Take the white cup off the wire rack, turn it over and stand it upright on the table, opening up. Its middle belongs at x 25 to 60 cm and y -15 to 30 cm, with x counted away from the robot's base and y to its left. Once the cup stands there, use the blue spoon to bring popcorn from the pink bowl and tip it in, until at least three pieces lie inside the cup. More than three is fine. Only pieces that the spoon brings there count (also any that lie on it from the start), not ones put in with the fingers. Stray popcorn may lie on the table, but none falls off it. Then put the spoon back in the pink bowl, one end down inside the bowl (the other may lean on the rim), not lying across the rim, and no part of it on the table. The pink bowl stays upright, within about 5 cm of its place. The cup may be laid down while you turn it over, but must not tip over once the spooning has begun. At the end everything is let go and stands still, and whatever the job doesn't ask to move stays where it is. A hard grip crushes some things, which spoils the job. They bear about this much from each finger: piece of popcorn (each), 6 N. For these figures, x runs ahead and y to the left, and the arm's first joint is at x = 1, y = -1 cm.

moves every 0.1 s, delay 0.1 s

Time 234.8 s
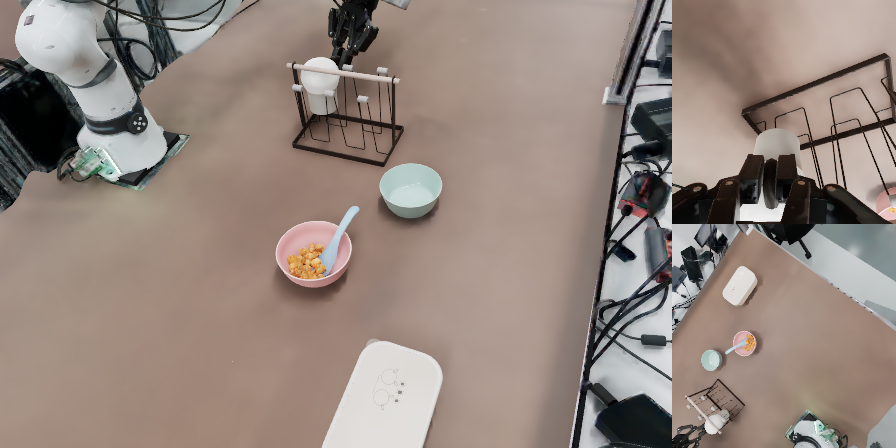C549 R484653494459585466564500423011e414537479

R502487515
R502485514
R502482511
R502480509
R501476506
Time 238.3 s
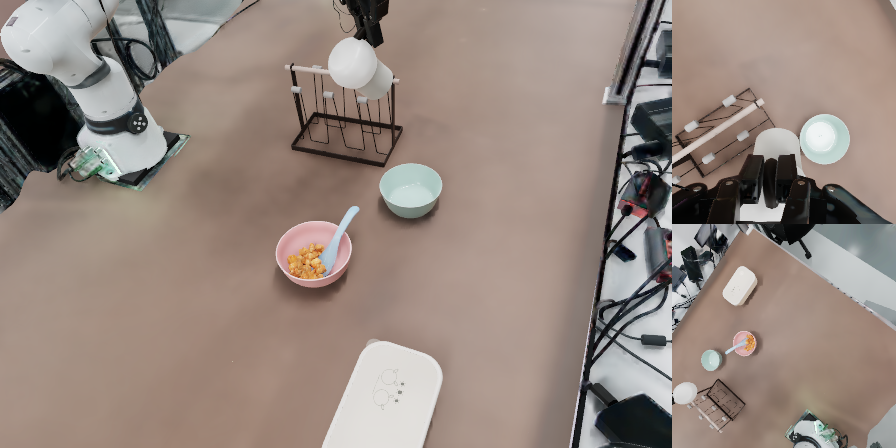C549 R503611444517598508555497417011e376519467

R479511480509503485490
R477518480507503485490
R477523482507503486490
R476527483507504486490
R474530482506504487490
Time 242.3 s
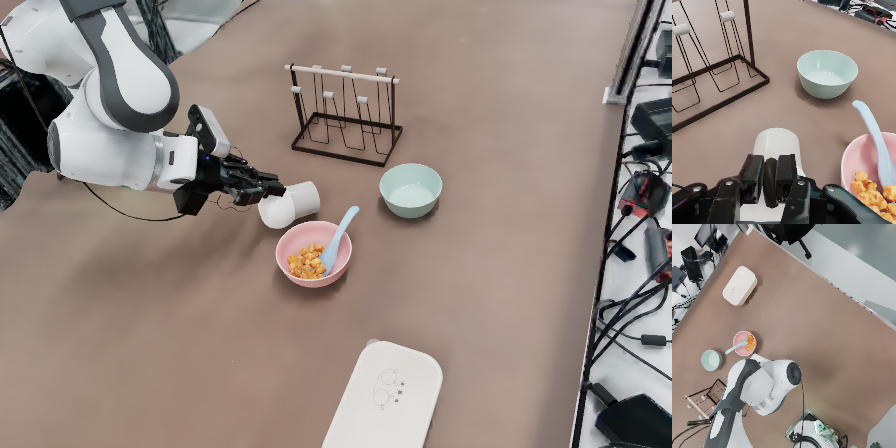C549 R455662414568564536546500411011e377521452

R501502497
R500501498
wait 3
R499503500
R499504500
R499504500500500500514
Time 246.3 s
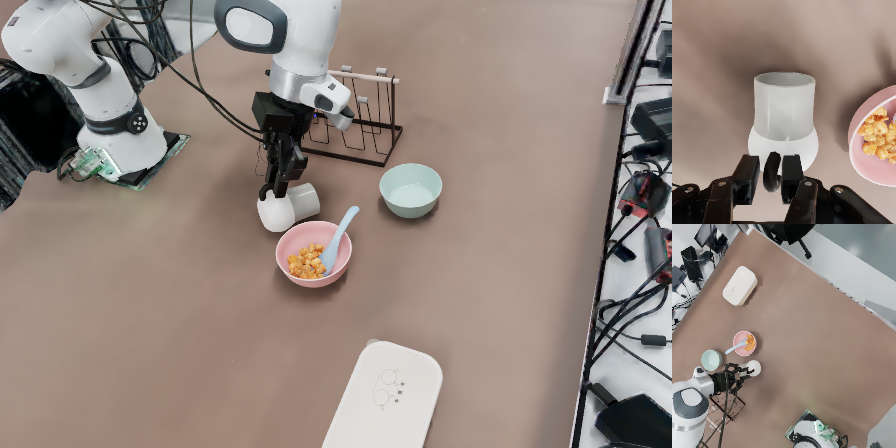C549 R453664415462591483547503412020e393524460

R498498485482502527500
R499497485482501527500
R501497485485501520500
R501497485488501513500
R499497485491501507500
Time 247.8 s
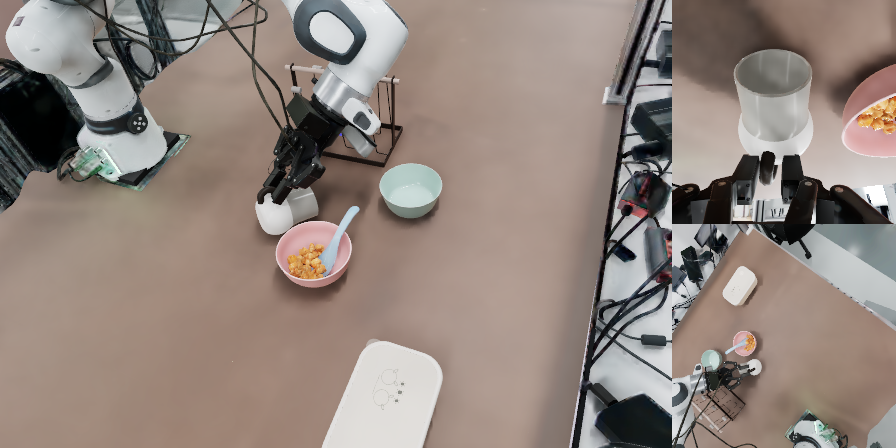C549 R452664411435568468544500410020e413536460

R500499502
R500499501
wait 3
R500499501501500500480
R500499501501500500480
R500499501501500500482
R500500501501500500489
R499501502501500500489
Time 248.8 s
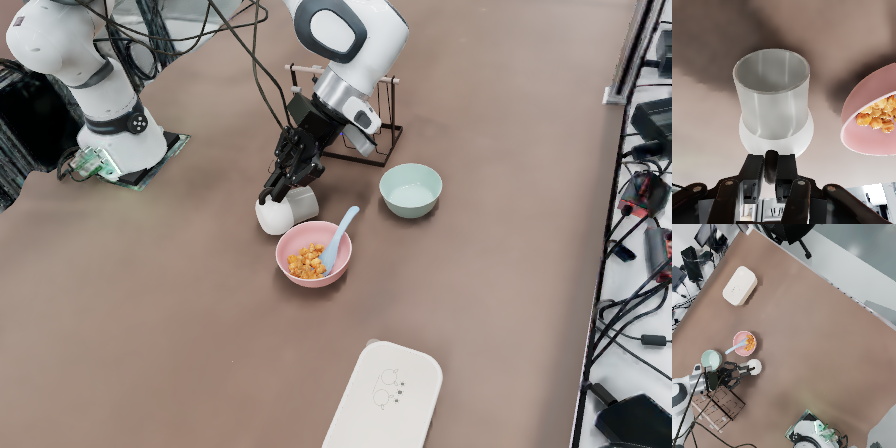C549 R453663411435568467545500410011e412535461

R499501502501500500490
R499501502
R499501502
R499501502
R499501502
R499495502505500493490
R499490502508500485490
R498488501512500478490
R497487501514500473490
R494488501514500472490
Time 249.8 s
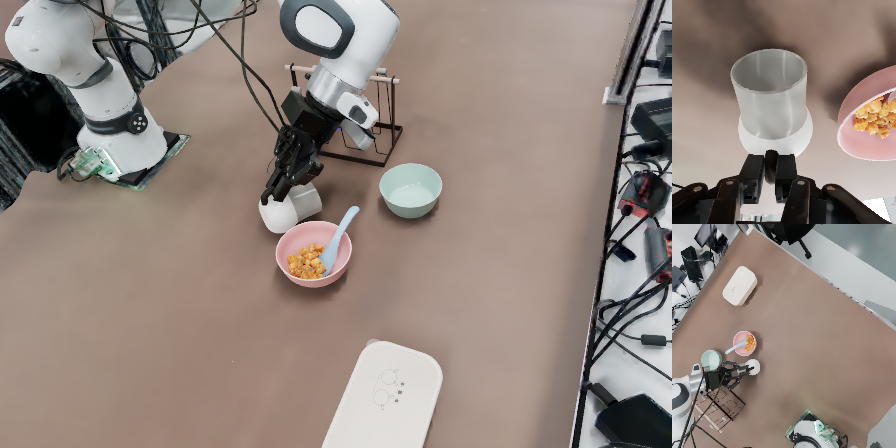C549 R454663411442577472545501411011e406531460

R492491502514500472490
R492494504513500472490
R493496504513500472490
R494497504513500472490
R496496503513500472490
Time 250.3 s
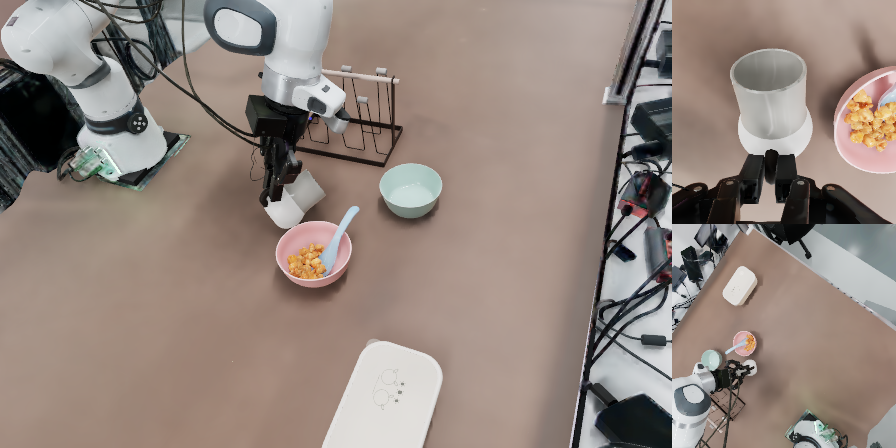C549 R452662411473596489545502411011e386522459

R497496502512500472490
R497495501511500471490
R498497500511500471490
R498498499510500472490
R498500497510500472490
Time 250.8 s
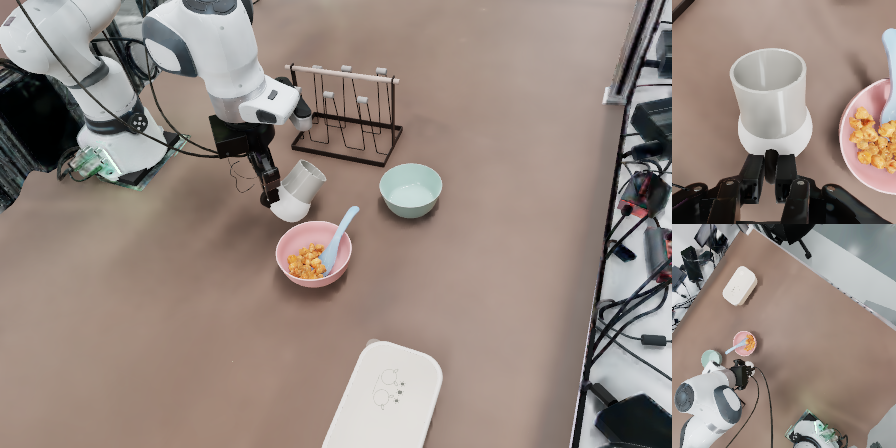C549 R452664412502600505544504410011e375519460

R498502496509500473490
R500504495509500473490
R501505495508499473490
R502506493508499473490
R501508492508499474490
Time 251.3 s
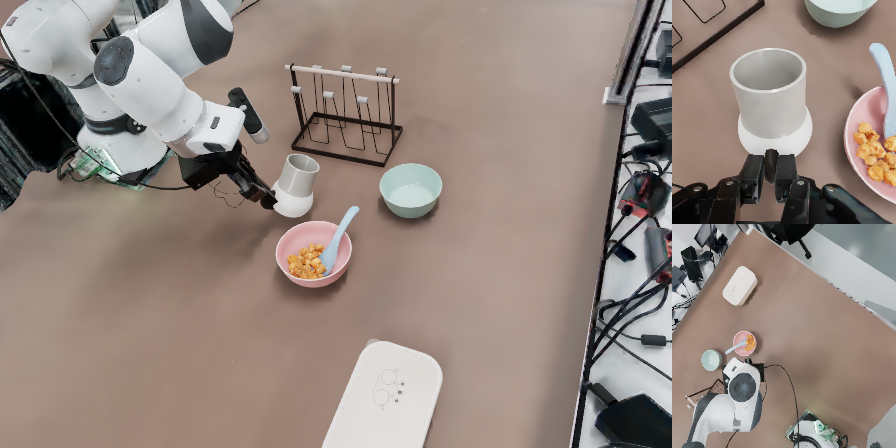C549 R450667413538590522544503410011e373519457

R502511491509499475490
R503512489509500475490
R504514485507500478490
R505515482505500482490
R505515482503500486490
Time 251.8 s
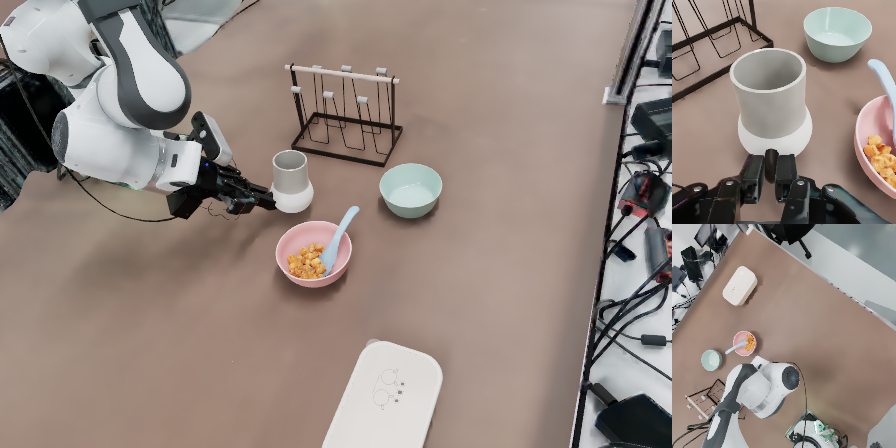C549 R449670415561572533545502411011e380522452

R506514484502500490490
R506512486501500493490
R505511487500500495490
R505509488500500495490
R505507488500500496490
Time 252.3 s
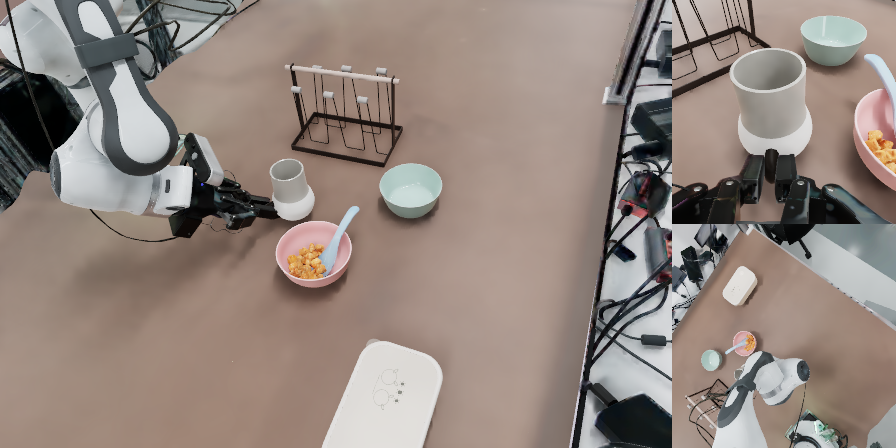C549 R449675413567565536546502411011e389526446

R505504488500501496490
R505502489499501497490
R505500490499501497490
R505499490
R505499490
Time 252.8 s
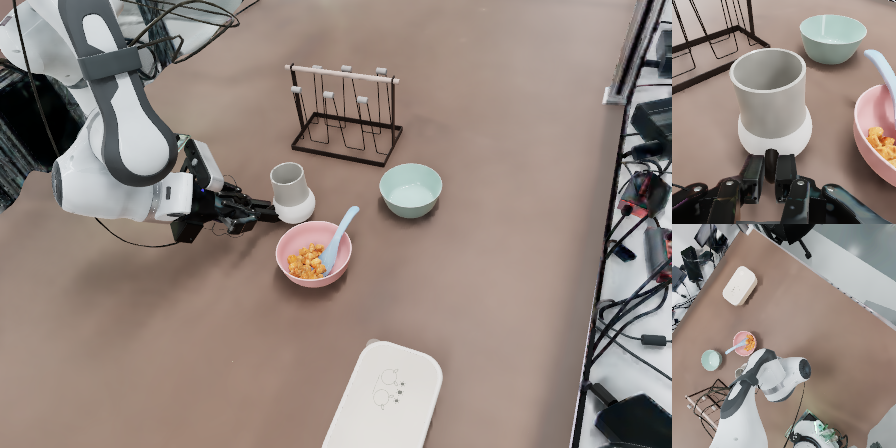C549 R449677413568564536546502411011e392528444

R505499490
R504500492
R502500495
R501500498
hold
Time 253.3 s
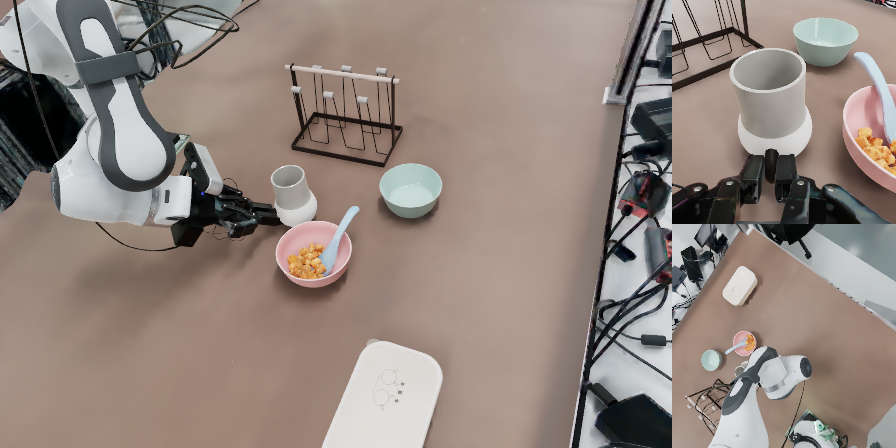C549 R450677410569563535545500411011e393528443

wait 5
R500501501
R500502501
R500502501500500500522
R499502501500500500522
R499502501500500500521
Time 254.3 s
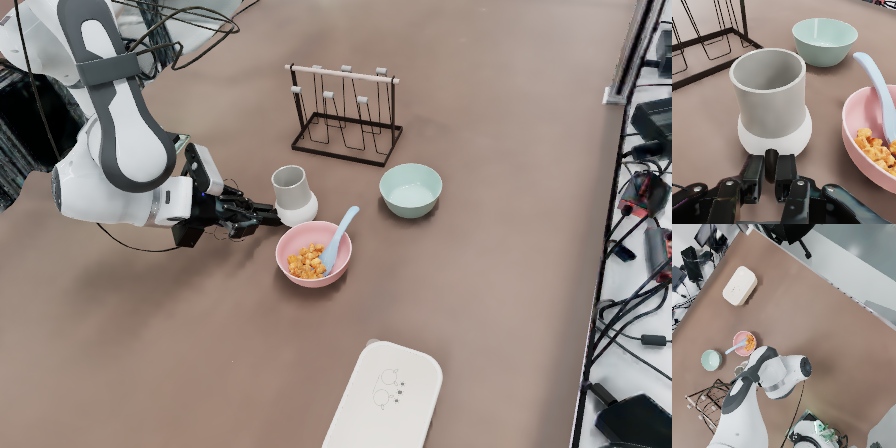C549 R450677410570562535545500411017e393529443

R498503500500500501515
R498503500500500501508
R498503500
R498503500
R498503500
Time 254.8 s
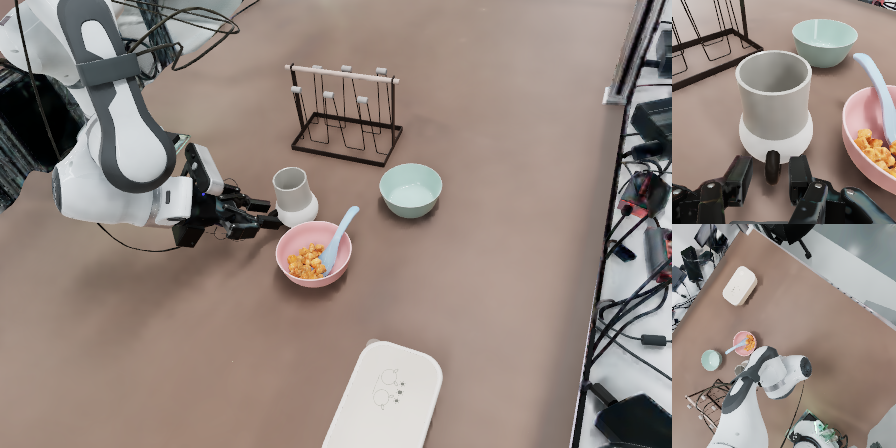C549 R450677410570562535545500411032e393529443

R499502500
hold
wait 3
R492489495501503501500
R483479491503506502500
R478468489505510504500
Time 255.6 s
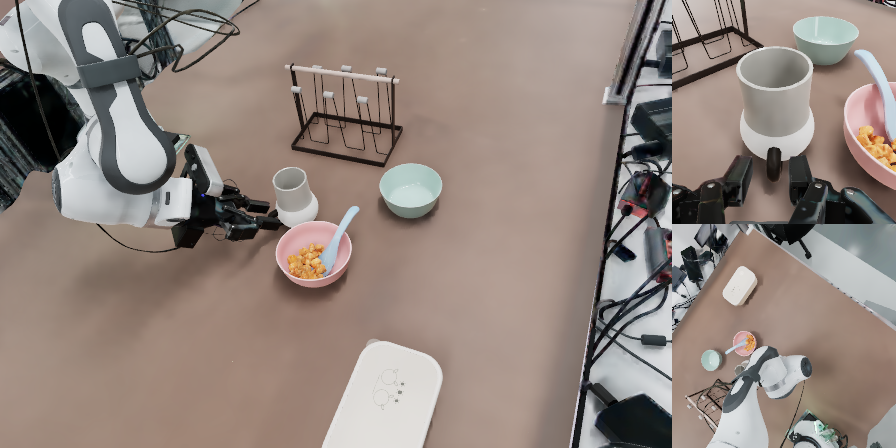C549 R449677410570563535544500410032e392528443

R476459490507513505500
R480452496508517506500
R485450502510519506500
R491449508511521507500
R494450511512523507500
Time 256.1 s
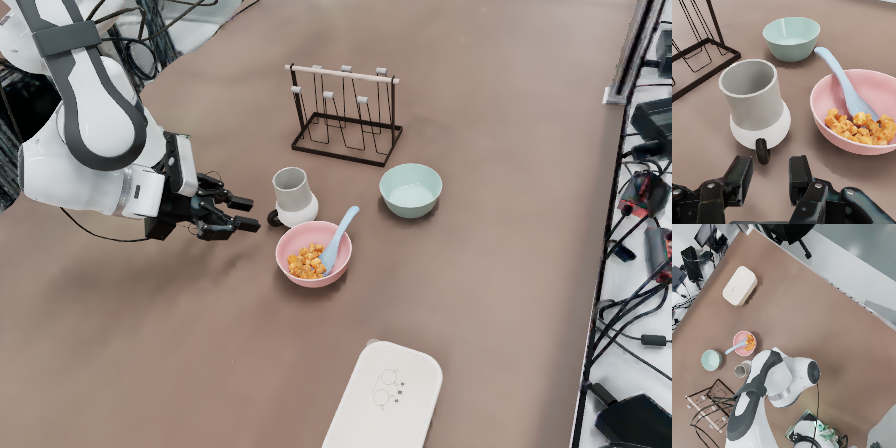C549 R443667403570566527527510404032e379523448

R496451513512523507505
R498452515512523507505
R498453514512523507505
R498454513512524507500
R498459510512525508500
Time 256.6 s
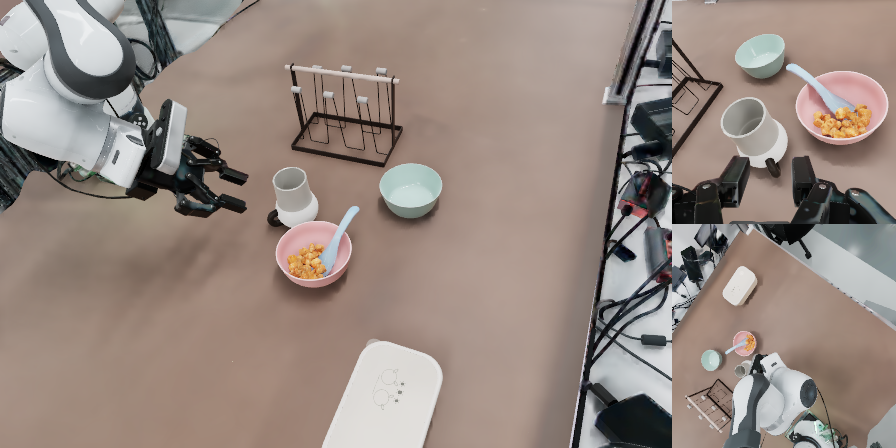C549 R444651403569571515495526404038e355518463

R498463508511525508500
R501473507511524508500
R504481505511524508500
R507491503511524509500
R510498501512524510500
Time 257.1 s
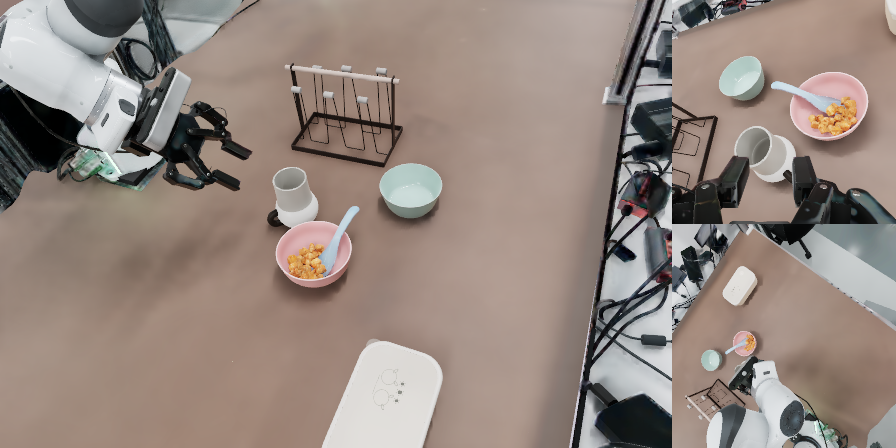C549 R447641404566575506467536413038e345519473

R512503500512524510500
R514505497512525511500
R515506494511525511500
R517506491511525511500
R519506490511524511500
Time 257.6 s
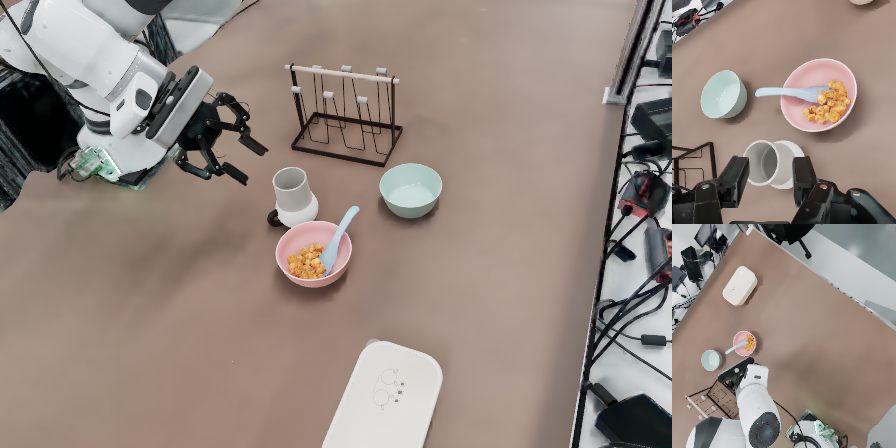C549 R453641404557582499437543435038e351518475

R520506489512524511500
R520506489512525511500
R521506489511525511500
R521507490511525510500
R522507490511525510500
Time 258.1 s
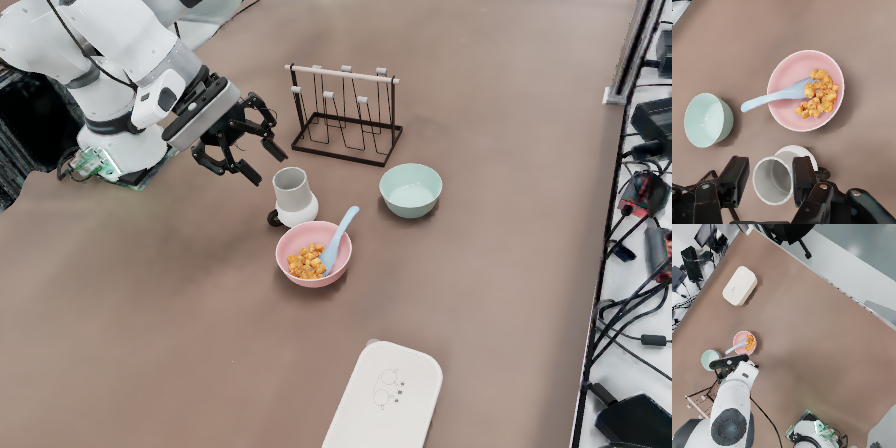C549 R459641402547588496419542459038e359517474

R522508490512525510500
R523509491512525510500
R524511492513525510500
R525512492513525510500
R526514492513525510500
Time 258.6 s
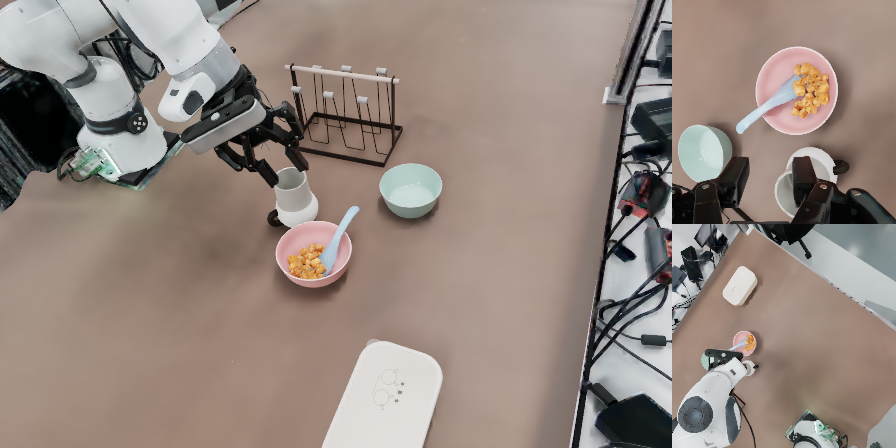C549 R467644400536593495407535491038e369518469

R526514492513525510500
R526515492512525510500
R526515491512525510500
R526515491512525511500
R527515491512525511500
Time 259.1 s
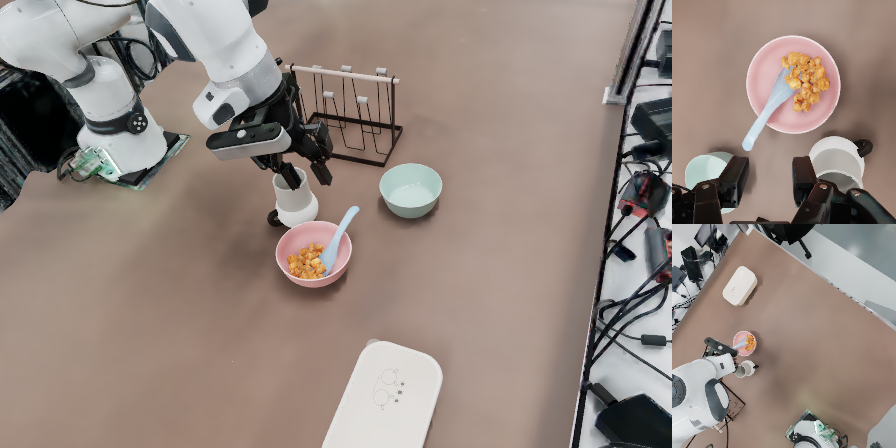C549 R476648398525597500406525523038e378520459

R526514491512524510500
R524513492510521509500
R520512494508518509500
R513509496505512507500
R510507497504511507500
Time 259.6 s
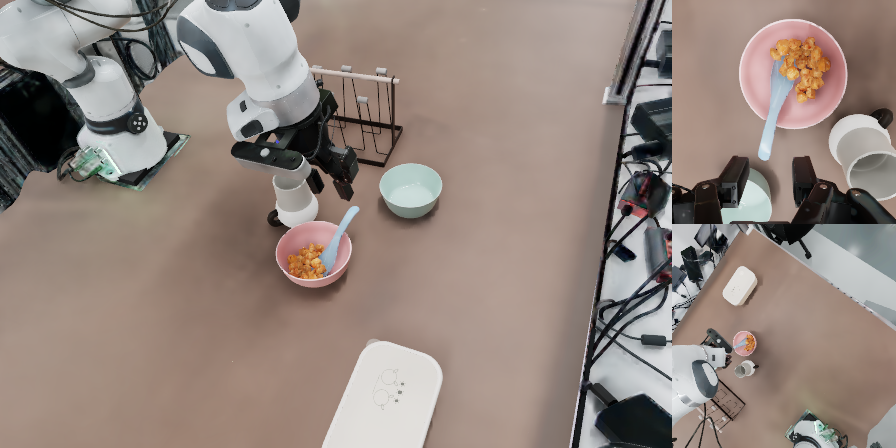C549 R484652396518598508413512549038e387524449

R508505497504510506500
R507505496503510507500
R507505496503510507500
R507506496503510507500
R506505496503509506500
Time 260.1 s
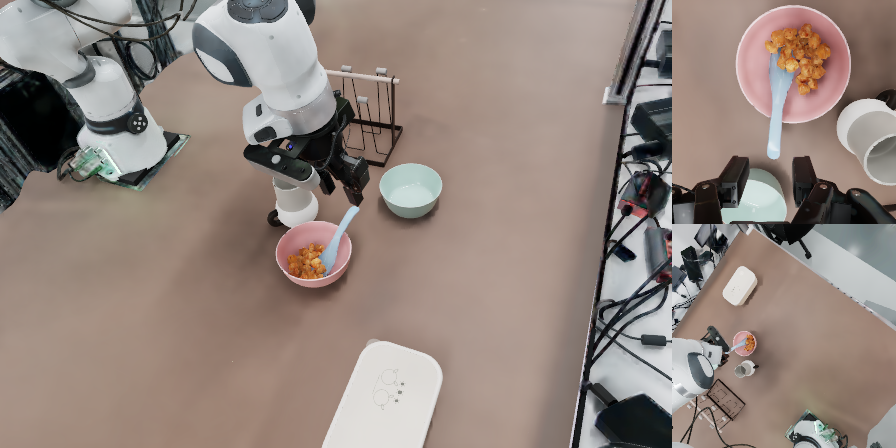C549 R488654395515598512419506558038e390527445

R503504496501506506500
R500503496500504505500
R498502497500503505500
R497501498499502504500
R497500498499502504500
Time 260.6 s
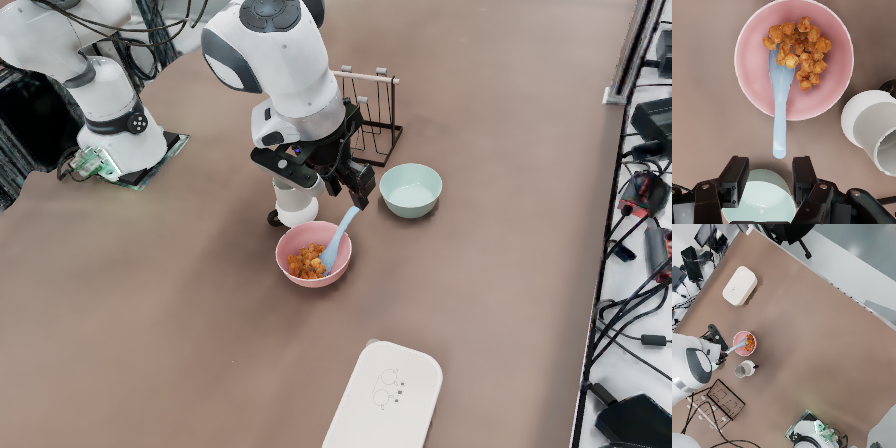C549 R489655395514598514422502562038e393529443

R498500499499501503500
hold
hold
hold
hold
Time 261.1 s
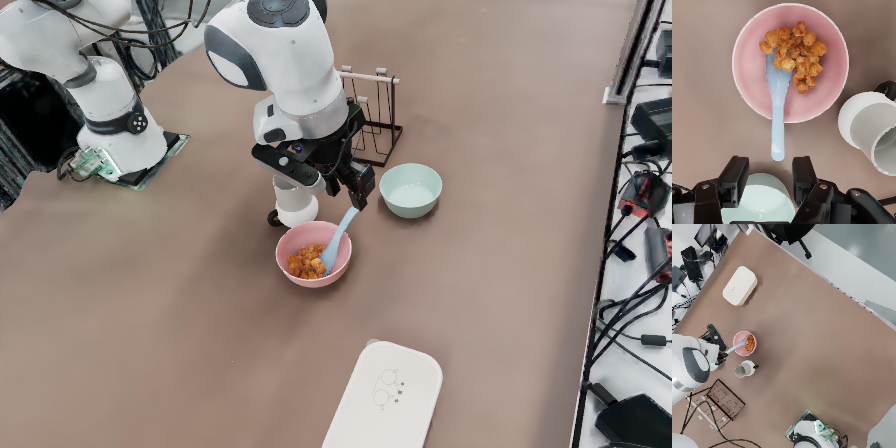C549 R489655394511599513422500563038e393529443

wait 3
R500510503
R501519505
R501520505
R502522505
R502521503
R502519503
